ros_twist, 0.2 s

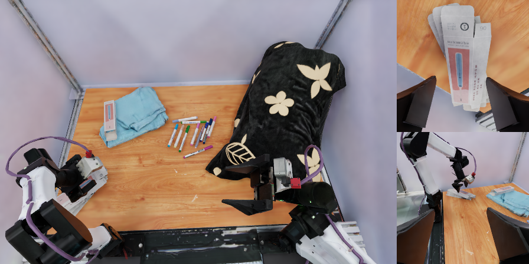R 127 -67 336, 14 96 24, 99 -14 -1, 81. L 209 456 76, 29 -17 -94, -79 -60 -13, 84. Camera -34 21 902, 49 -2 -87, -2 -100 1

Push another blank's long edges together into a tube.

right_twist: {linear: {x: 0.000, y: 0.000, z: 0.000}, angular: {x: 0.00, y: 0.00, z: 0.00}}
right_gripper: {position: 0.082}
left_twist: {linear: {x: -0.001, y: -0.002, z: -0.037}, angular: {x: 0.00, y: 0.00, z: 0.00}}
left_gripper: {position: 0.085}
